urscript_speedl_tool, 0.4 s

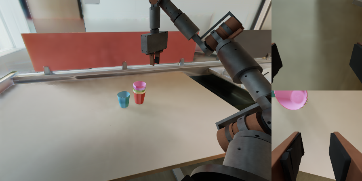R 103 203 680, 8 100 3, 77 -8 63, 28. L -621 949 -70, -31 91 27, 80 9 59, 72. Base. Head -36 29. Camera 476, 0 49 87, 100 0 0

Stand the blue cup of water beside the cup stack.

halt
